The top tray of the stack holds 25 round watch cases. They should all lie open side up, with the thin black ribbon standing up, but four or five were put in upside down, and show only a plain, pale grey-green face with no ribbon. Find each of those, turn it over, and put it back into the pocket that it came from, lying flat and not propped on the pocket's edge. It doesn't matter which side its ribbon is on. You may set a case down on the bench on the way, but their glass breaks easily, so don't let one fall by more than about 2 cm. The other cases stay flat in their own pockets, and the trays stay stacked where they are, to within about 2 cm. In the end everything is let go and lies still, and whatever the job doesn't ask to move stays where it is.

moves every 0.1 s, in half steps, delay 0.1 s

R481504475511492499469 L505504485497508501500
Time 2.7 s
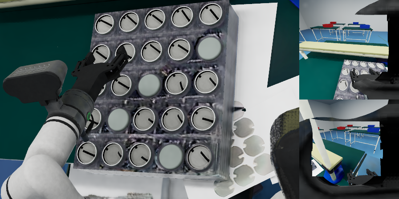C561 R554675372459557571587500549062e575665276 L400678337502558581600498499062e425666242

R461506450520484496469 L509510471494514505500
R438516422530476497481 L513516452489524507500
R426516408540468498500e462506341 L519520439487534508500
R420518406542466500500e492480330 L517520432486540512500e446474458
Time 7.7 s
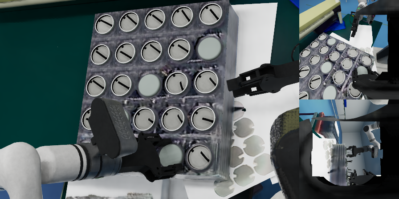C561 R455691315401500487500400501032e558665285 L422704291541590518539501408047e400648228

Re517494512 L500498500500500500495
R504500508 L500476500500500500505
L502454501
L521436521
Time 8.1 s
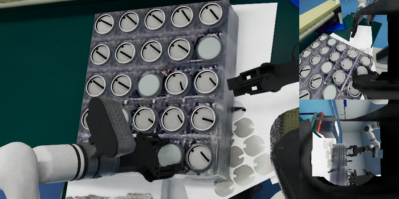C561 R455691315401500487500400500032e559665286 L422701291541590518539500408047e399647230

L540426540
L565450568
Re515494513 L581482584e500488594
R490500499e510492516 L580496579e509492587
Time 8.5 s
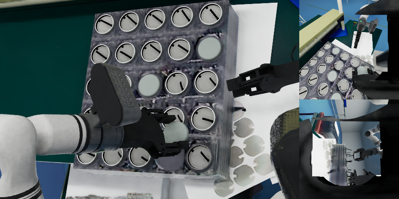C561 R455691314401499486500400501032e560664287 L432691300540590517540500408047e396644241

R482500503 L566494571502502501500
R470502495 L549498551
R461500490 L539496537
R465498491 L519500519
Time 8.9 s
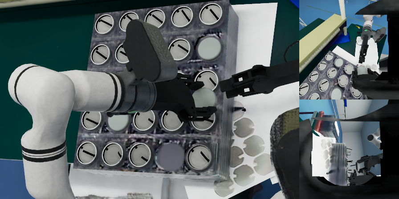C561 R451691315401500487500400500032e559664288 L444690313540590517539500408047e399643255

R475500494 L508500509
R487500496
R495500496e504496508
Re506496508
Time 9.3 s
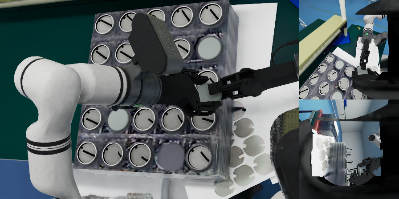C561 R446691314401499487500400500032e556663289 L446690314540590517539500408047e400643257

hold
R500504500
R501504498
hold
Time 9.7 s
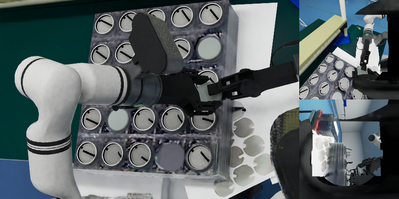C561 R446691314401499487500400501032e556663290 L446690314540590517539500408047e400643257

hold
hold
hold
R500500500500500500468
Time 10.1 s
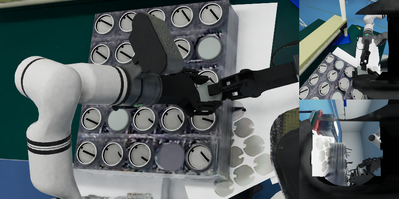C561 R446691314401500487500400501032e557663290 L446690314540590517539500408047e400643257

R500500500500500500468
R500500500500500500482
R500498500500500500492
R500498500500500500492
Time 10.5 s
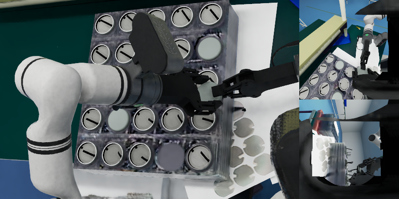C561 R446691314401500487500400501008e557663290 L446690314541590517539500408047e400643257

R500498500500500500492e505496510
Re503496509
hold
hold
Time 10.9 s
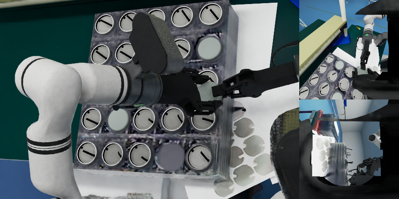C561 R446691314401500487500400501008e558663290 L446690315541590517539500408047e400643257

hold
hold
hold
hold
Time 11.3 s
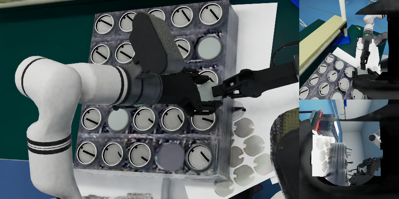C561 R446691314401500487500400501008e558663290 L446690314541590517539500408047e400643257

L498500499500500500516
L499500497500500500516
R500502500468500494492 L497488497500500500510
R500506500436500490492 L492476498
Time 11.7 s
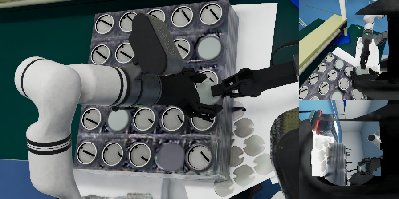C561 R446690314401500487499400506008e558662291 L446690314540590517539500408060e400643257

R501504503414500488492 L490472497
R502504501396500484492 L491472495
R501504503392500483492 L495480496
R501504503390500484492 L498488499
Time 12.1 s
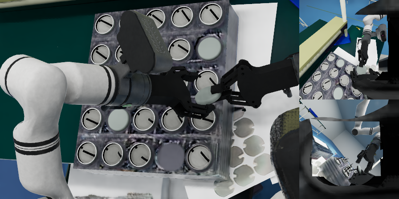C561 R446690313401500486490428569009e559662292 L443685313540590517539500408061e398640258

R501506504388500484492 L502494501
R501506503388500482492 L504496501e490488497
R501504503388500482492 L504502501e493492496
R501504503390502484492 L503504503
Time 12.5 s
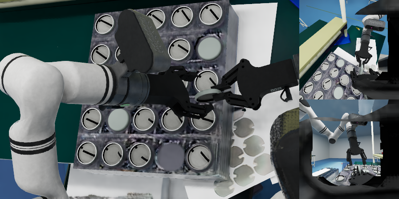C561 R446691313401500486486509599009e559660294 L443684313540590517539500408061e397639257

R501504503390502484492 L510514503
R501504503390500482492 L515522505
R501502504392500483492 L515524505
R501502503392500485492 L515522505
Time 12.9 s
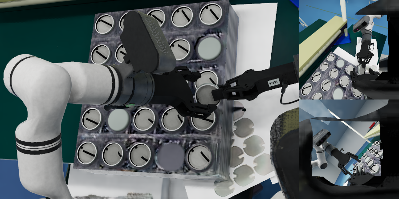C561 R446691313401500486492582556009e560659297 L444688314540590517539500408061e398640257

R499504502414500488492 L510514501
R499504502436500490492 L507508498
R502502501468500494492 L504504499
R502504501494500498492 L506502500
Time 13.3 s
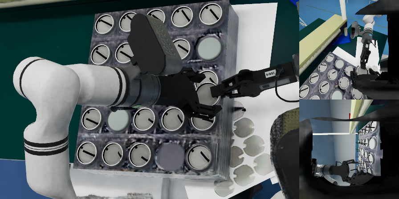C561 R446690314401499486499600501009e560658298 L445690314540590517539500408061e399642257

R501504503 L504500501
R499506502 L504500501
L504500501
L504500501
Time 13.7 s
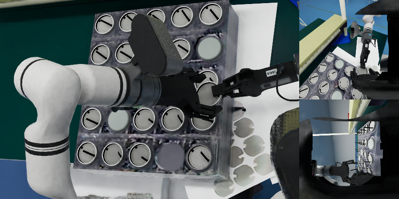C561 R446691314401500486500600500009e560657299 L446690314540590517539500408061e399642257

hold
hold
hold
hold
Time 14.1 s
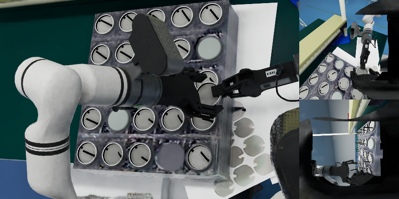C561 R446691314401500486500600500009e560658299 L446690314540590517539500408061e399642257

hold
L500500500500500500480
L500500500500500500480
L500500500500500500487
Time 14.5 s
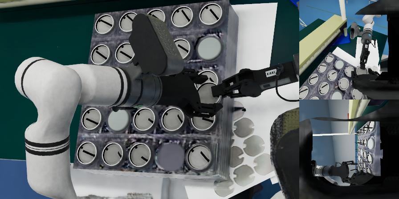C561 R446691314401500486500600500009e560658299 L446690314540590517539500408050e399642257

L501500498500500500494
L501500498500500500494
L501500498500500500494
R500498500500500500523 L501500498500502500504
R502498501500500500523
R514500502500500500517
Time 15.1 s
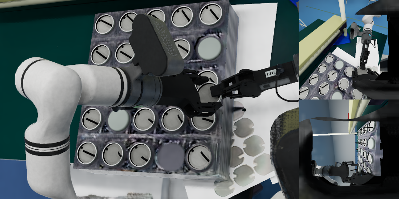C561 R446691314401500486500600500020e560658299 L446690314540590517538500408047e399642256

R526502504
R536504505 L487502489
R540504506 L472502475
R532504504 L452500453
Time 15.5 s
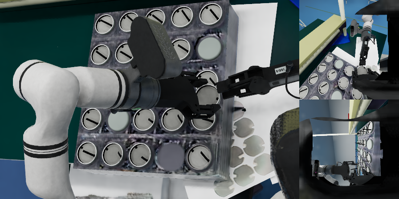C561 R451691315401499486499600500030e563657299 L444691312540590517538500407047e398642254

R523502501 L437500440
R513502500 L421502425
R506502500 L413504416500498500500
R503502499 L428530427
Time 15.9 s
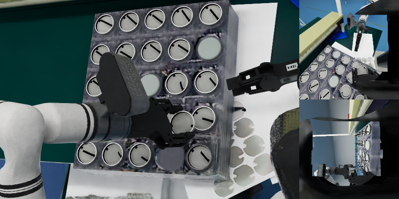C561 R455691315401499486499600500030e566657299 L431690300541590518537501407047e395641240

L448552446
L474554475
L492552493
L502536501
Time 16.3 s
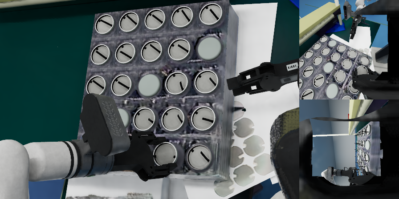C561 R455691315401500486500600500030e566657299 L422700290540590517538501407047e396643227

L502524501
L501514503
Re504494508 L499510502
Re504494508 L499506502
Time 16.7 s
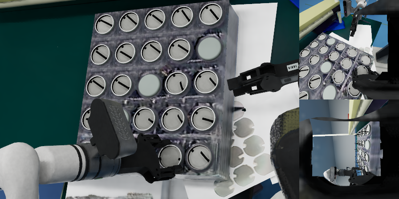C561 R455691315401500486500600500030e566657299 L422704290540590517538500408047e398645226

R499496504
hold
hold
hold
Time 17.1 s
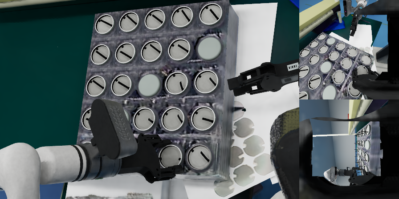C561 R455691315401500486500600500030e567656299 L422705290540590517538501408047e398645226

hold
hold
L500500500502500501515
L500498500502500501515
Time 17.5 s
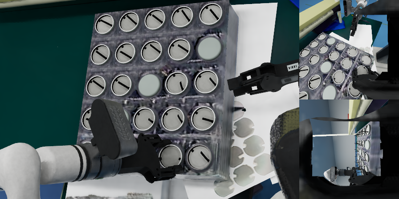C561 R455691315401500486500600500030e566656299 L422705290540590518538501408049e398645226

L499476502500500500511
L498456499
L474440517502498501500
L449436528502496501500
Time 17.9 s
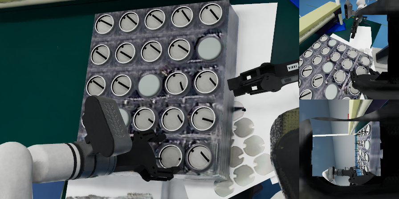C561 R455691315401500486500600500030e566656299 L421699291541589518539501408061e396642228

L416458547502492501500
L398482558500492500500
L395496561499490502500
L401498563501490503500
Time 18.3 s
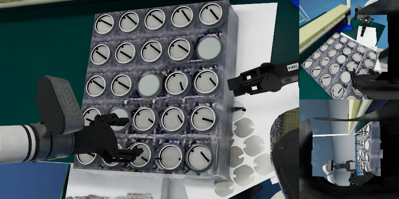C561 R455691315401500486500600500030e566656299 L404693300541589520544500410061e391634237

L428516555501492503500
L457532550501494503500
L490536531
L509532518
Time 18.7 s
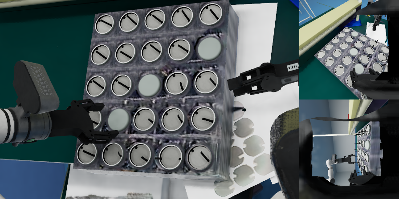C561 R455691315401500486500600500030e566656299 L391698310539590522549501413061e390629249

L508518507
L503506503
hold
hold
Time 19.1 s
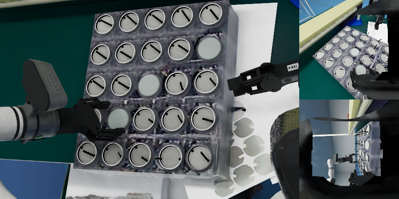C561 R455691315401500486500600500030e566656299 L392701311539589522549501413061e391631250

L501504503
L505510506
L505510504
L505510504
L505512504
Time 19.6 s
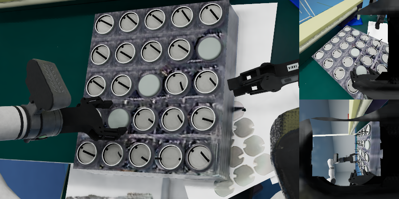C561 R455691315401500486500600500030e566656299 L393702312539589522549501413061e391632251

L503510503
L502508501
L500506500
L500508500
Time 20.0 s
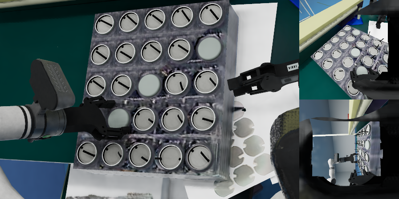C561 R455691315401500486500600500030e566656299 L393704313539589522549501413061e392633251

L500508500
L500508500
L500508500
L500500500
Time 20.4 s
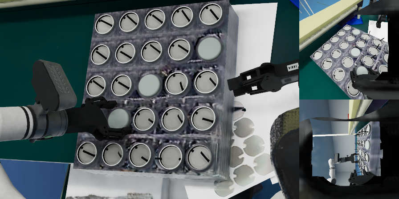C561 R455691315401500486500600500030e566656299 L394705313539589523549501413062e392633251

hold
hold
hold
L499500497500500500479
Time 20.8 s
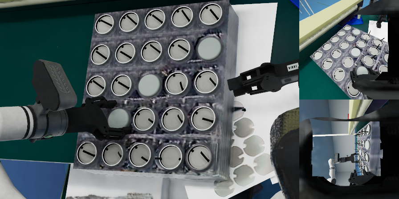C561 R455691315401500486500600500030e566656299 L394705313539589523549501413062e392633251

L499500497498500499479
L499500497498500499487
L498498499500500500494
L498498499500500500494
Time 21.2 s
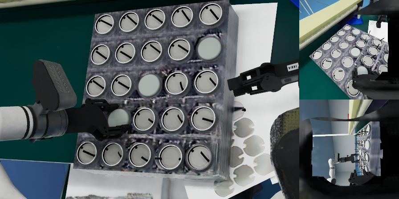C561 R455691315401500486500600500030e566656299 L394705312539590522549500413047e392633251

L500496500500500500495
L500478500500500500505
L501460503
L520438504500502500500
L539426504
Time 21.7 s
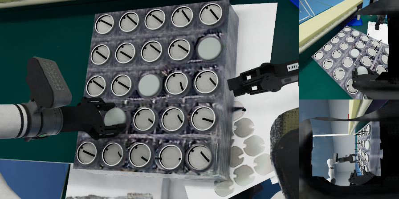C561 R455691315401500486500600500030e566656299 L394699312539590521549500413047e391632250

L577448503502508501500
L604478501500510500500
L623496501499510497500
L625502501501510498500
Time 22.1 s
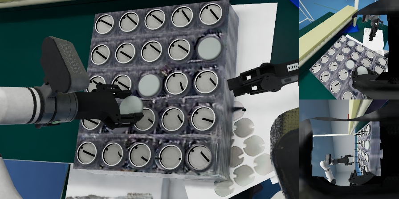C561 R455691315401500486500600500030e566656299 L411690313539590520545500411047e392633249

L621502502501510498500
L614502504500508500500
R490500499 L595500505500506500500
R480500496 L580500504501506498500e528526530
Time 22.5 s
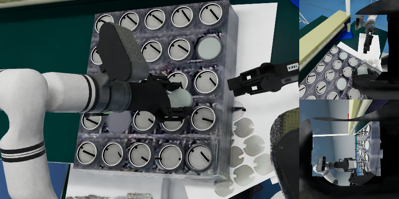C561 R455691315401500486500600500030e566656299 L435691313540590517541500409047e396640253

R466500494 L557500505e524520524
R460500494 L545500504
R466498494e477496507 L523500501
R476498495 L508500500
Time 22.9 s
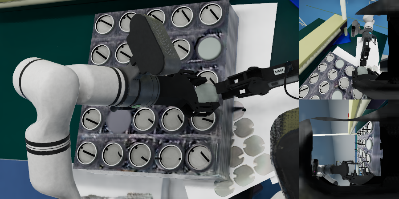C561 R449691314401500486500600500030e562657300 L445691314540590517539500408047e400643257

R487500500
R494500498
hold
hold
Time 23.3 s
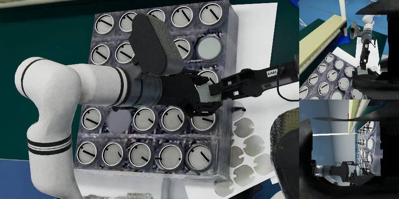C561 R447691314401500486500600500030e560656301 L446691314540590517539500408047e400643257

R498498499500500500470
R498498499500500500470
R500500500500500500483
R502502501500500500492
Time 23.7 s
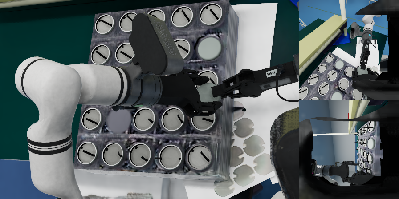C561 R446691314401500486500600500009e560656301 L446691314541590517539500408047e400643257

R502500501500500500492
R500500500500500500492
hold
hold
L500498500500500500516
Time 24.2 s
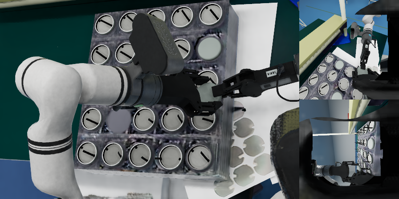C561 R446691314401500486500600500009e560656301 L446691314541590517539500408047e400643257

L500498500500500500515
R500500500532500504492 L496488499500500500511
R500500500565500508492 L490478497
R500500500586500512492 L489474496
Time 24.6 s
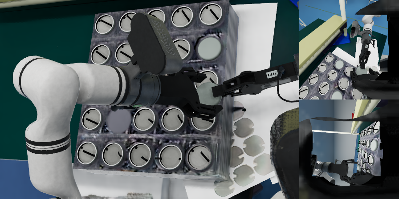C561 R446691314401500486498598518008e560656300 L445689314541590517539500408061e400643257

R502502501602500515492 L489474495
R499502496608500515492 L492480498
R499500496608500515492 L496488499
R499500497608500515492 L498494499
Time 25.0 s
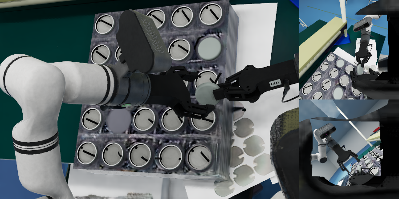C561 R447691314401500486489554583008e560658298 L443685313540590517539500408061e398640258

R499500497610500516492 Le489488495
R499500497610500516492 L502502501e492490493
R499498497610500516492 L501506503
R499498496610500516492e490514478 L507514504
